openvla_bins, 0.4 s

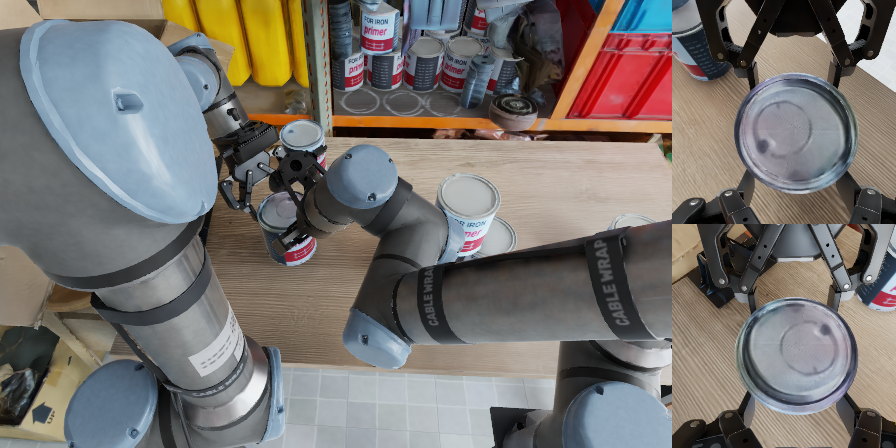R -66 15 778, -32 24 92, 72 -56 40, 76. L -122 -31 816, 37 80 47, -72 57 -40, 77. Camera 754, -3 -60 -80

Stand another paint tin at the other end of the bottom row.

141 131 125 130 144 148 221 147 128 128 128 143 148 222
